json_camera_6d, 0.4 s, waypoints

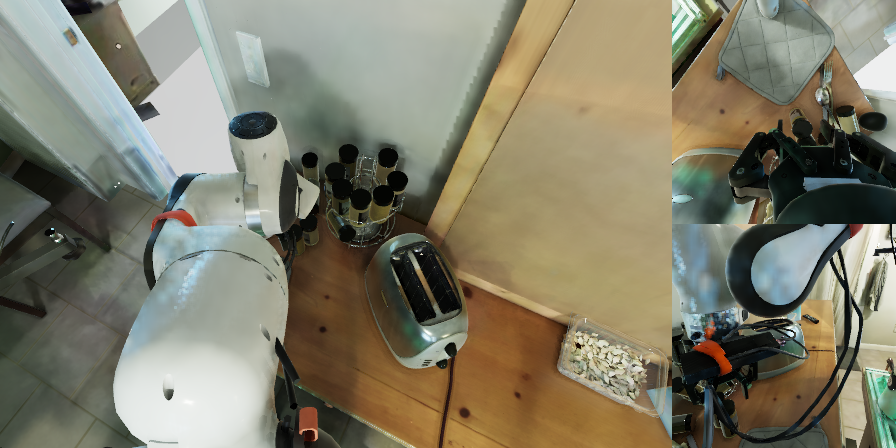R -120 19 823, 0 46 89, -36 -82 43, 67. Camera 853, 0 -48 -88
{"arm": {"position": [-0.120, 0.019, 0.823], "rotation": [-0.931, 0.325, -0.166, -0.365, -0.825, 0.432], "gripper": 0.067}}

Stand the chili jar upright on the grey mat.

{"arm": {"position": [-0.110, 0.011, 0.831], "rotation": [-0.921, 0.340, -0.189, -0.388, -0.810, 0.440], "gripper": 0.068}}
